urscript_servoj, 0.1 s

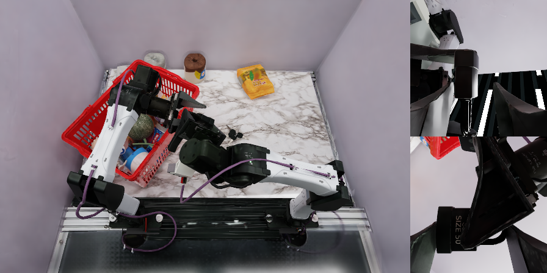R joints 83 96 112 -54 49 -100, 199 71 409, 80 42 -42, -2 73 69, 88. L joints -16 85 97 -75 74 -102, 215 62 411, -16 -95 -26, 94 -23 26, 53. Camera -151 56 973, 47 -2 -88, 0 -100 2
servoj([1.4550, 1.6702, 1.9529, -0.9450, 0.8622, -1.7519]) # right
rq_move(38) # right
servoj([-0.2832, 1.4908, 1.6951, -1.3051, 1.2944, -1.7754]) # left
rq_move(126) # left

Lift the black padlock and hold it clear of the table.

servoj([1.4503, 1.6846, 1.9797, -0.9688, 0.8744, -1.7368]) # right
rq_move(137) # right
rq_move(128) # left
